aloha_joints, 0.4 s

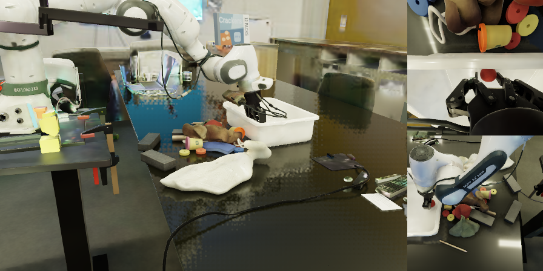R joints -1 77 8 -56 -13 145 7, 815 46 34, 23 1 -97, -4 100 0, 57. Camera 195 -1127 463, 30 90 -33, 95 -31 0
[-0.024, 1.335, 0.133, -0.970, -0.219, 2.538, 0.114, 0.65]

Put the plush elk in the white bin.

[-0.049, 1.013, 0.141, -1.295, -0.205, 2.541, 0.156, 0.65]
